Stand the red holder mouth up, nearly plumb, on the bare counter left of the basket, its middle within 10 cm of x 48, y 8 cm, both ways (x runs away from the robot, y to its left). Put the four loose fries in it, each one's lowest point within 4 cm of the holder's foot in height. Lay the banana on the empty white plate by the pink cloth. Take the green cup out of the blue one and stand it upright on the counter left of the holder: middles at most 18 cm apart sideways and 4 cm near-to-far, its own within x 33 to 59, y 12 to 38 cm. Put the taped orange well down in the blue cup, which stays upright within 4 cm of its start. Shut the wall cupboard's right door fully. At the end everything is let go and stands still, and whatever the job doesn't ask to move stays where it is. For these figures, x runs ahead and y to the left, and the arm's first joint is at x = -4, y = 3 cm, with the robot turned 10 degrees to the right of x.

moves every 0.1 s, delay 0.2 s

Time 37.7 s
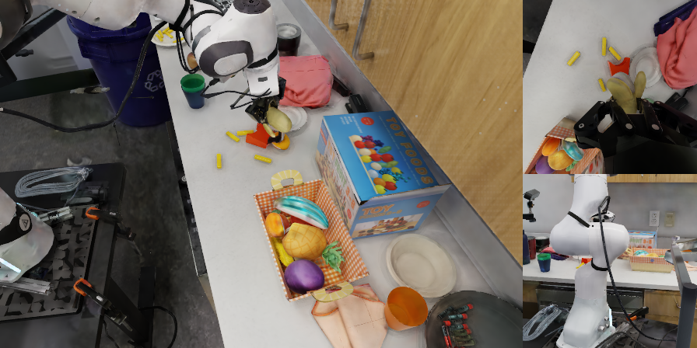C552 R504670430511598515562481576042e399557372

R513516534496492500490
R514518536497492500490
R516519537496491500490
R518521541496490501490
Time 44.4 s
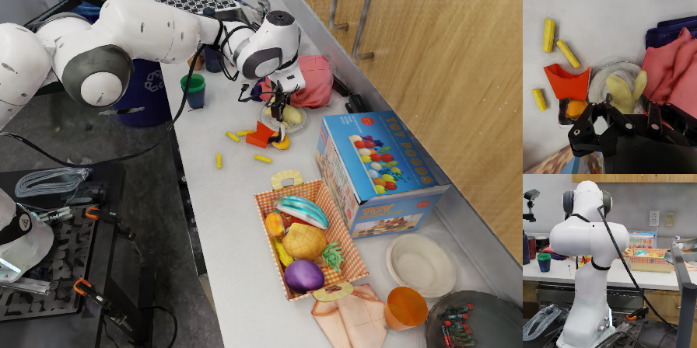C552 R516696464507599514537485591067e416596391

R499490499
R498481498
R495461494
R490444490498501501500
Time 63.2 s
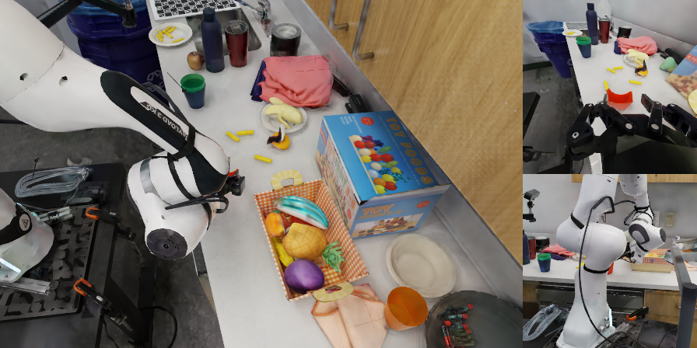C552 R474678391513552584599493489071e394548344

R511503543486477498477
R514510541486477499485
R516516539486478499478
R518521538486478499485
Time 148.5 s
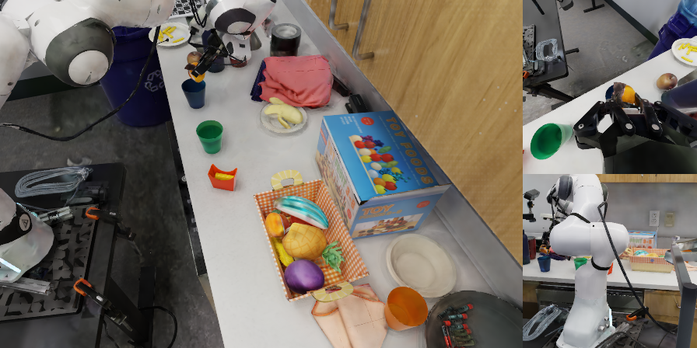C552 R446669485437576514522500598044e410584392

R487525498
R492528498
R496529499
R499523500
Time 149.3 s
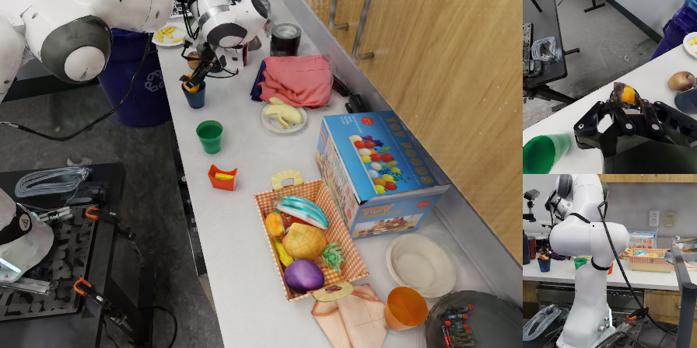C552 R441679483436576513522502597044e409582392

R506507504
R505507504
R504505503
R503503503500499500519
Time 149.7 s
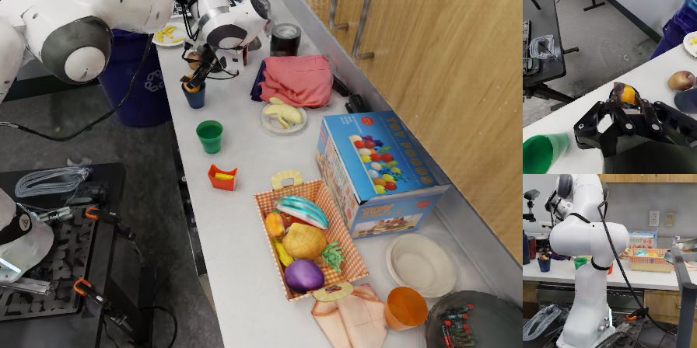C552 R441680483437576514522501598044e409582392

R502501503500499500519
R502499503500500500519
R501499502499499500512
hold
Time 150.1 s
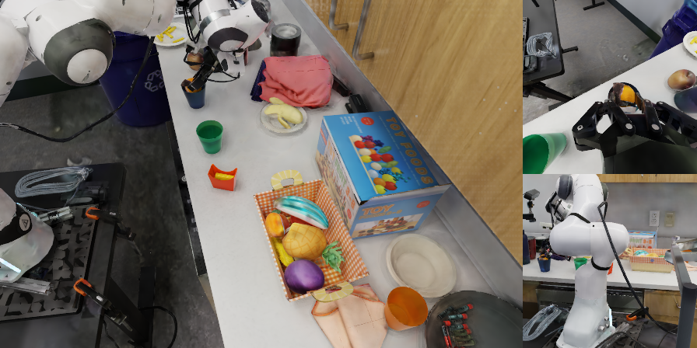C552 R442681484437576514522500598054e410583392

R498499500
R498499498
R499500497
R500500497
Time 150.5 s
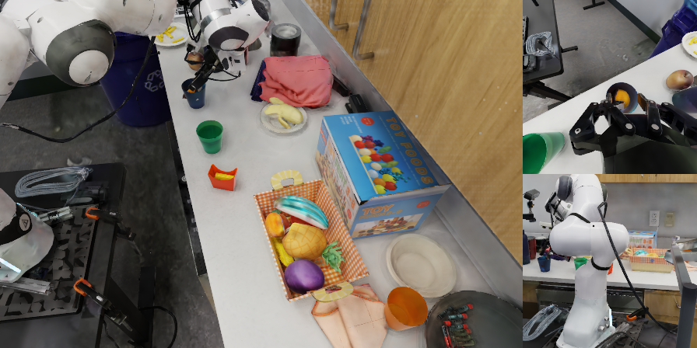C552 R442681485437576514521500598062e410584393

R500500498
hold
hold
R504494498
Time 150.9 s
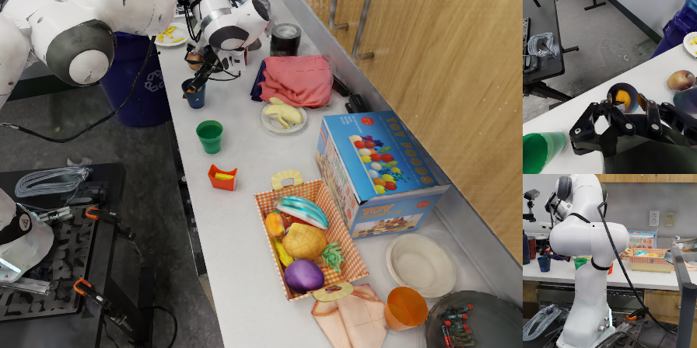C552 R442681484437576513521500598062e410584393

R507489498
R516475494
R523463490
R523456477500501499511
R521454466500501499511
R514455454500501499520
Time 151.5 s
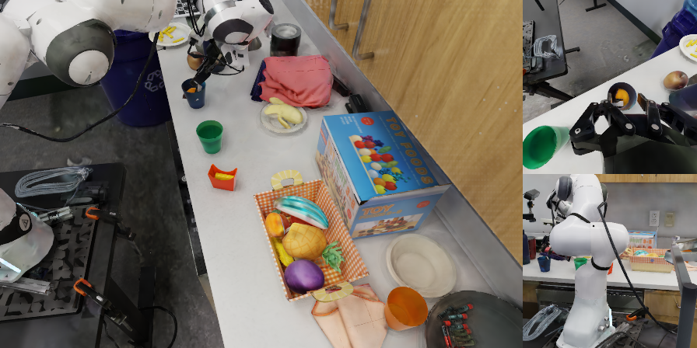C552 R445675483436576513521500598064e410584392

R508457447500500499512
R501467451500499499515
R495475458500498499506
R491486471
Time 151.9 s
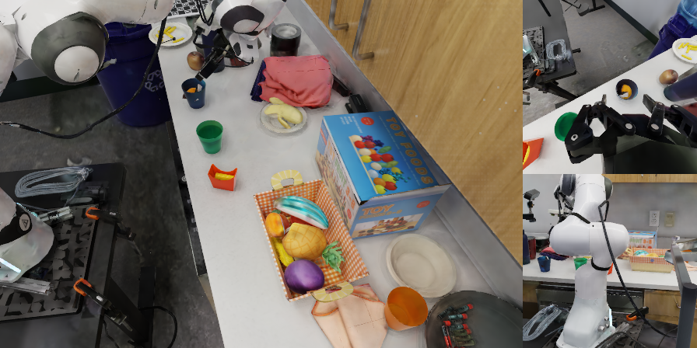C552 R452662473437576515523500597084e410578386

R489494481
R489499488
R491500490
R493501491
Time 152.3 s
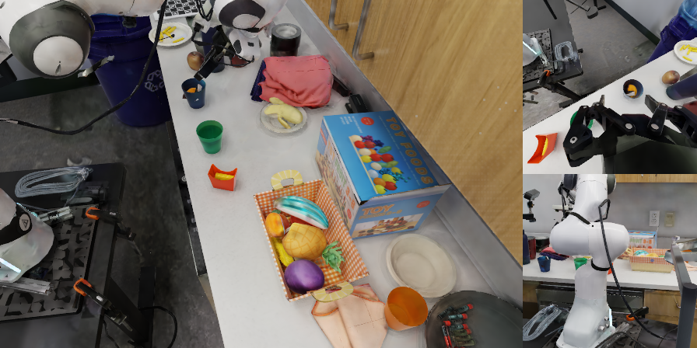C552 R453657467437576514522501597089e409572382

R495503493
R496505495
R497506498
R498506500
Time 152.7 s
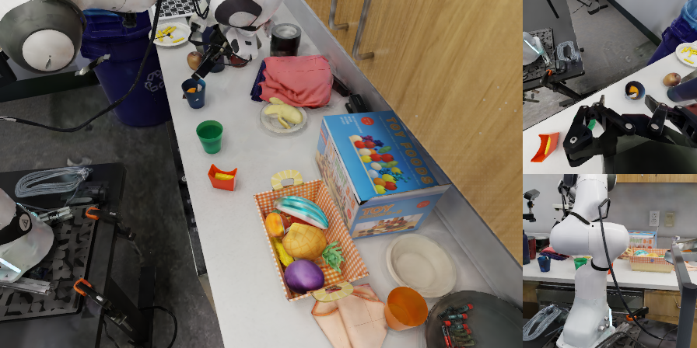C552 R451656465437577514521500598089e407569381

R500503502
R501501502
R502499503
R502499503
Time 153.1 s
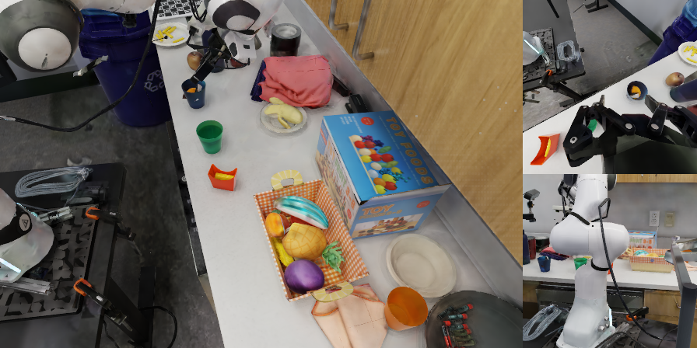C552 R450658464437577513521500598089e407568381

R502499503
R502499502
R502499502
R502499502
R502500501
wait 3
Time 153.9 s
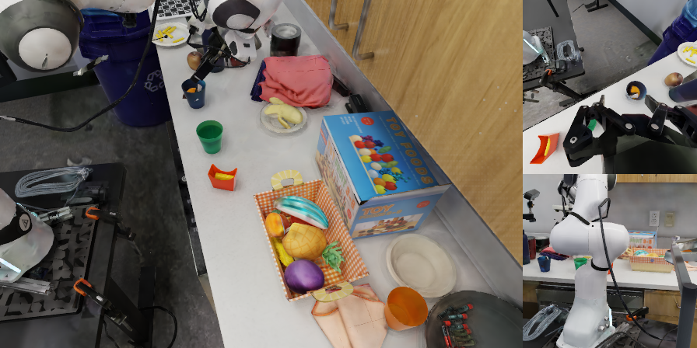C552 R451657464438577514521500598089e407568381

hold
hold
hold
hold
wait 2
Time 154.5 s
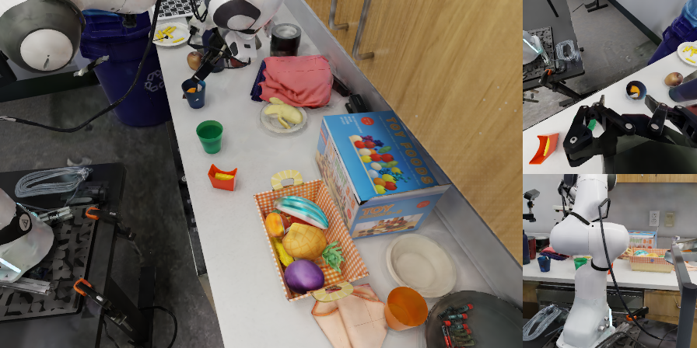C552 R451658465437577514521500598089e407569381

hold
hold
hold
hold
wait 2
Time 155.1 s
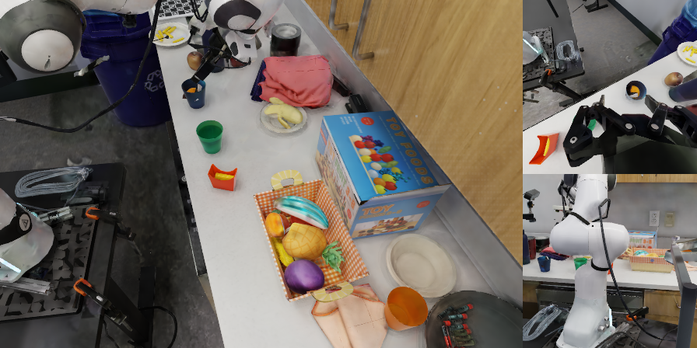C552 R451658465437577514521500598089e407569381

hold
hold
hold
hold
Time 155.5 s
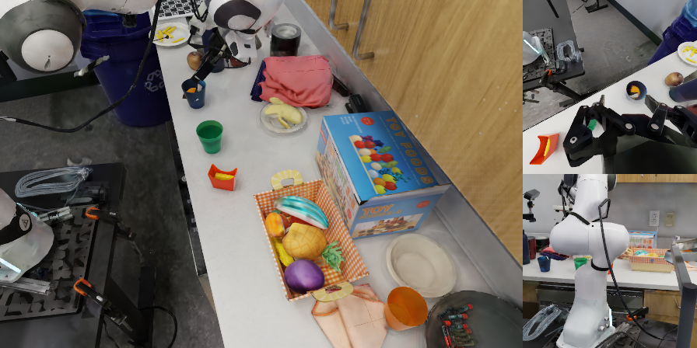C552 R451658465437577513521500598089e407569381

hold
hold
hold
hold
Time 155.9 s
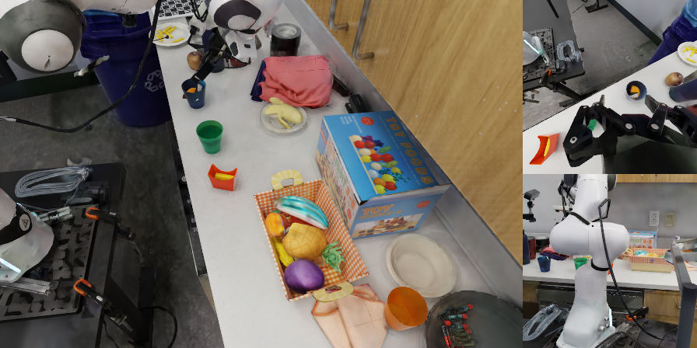C552 R451658465437577513521500598089e407569381

done
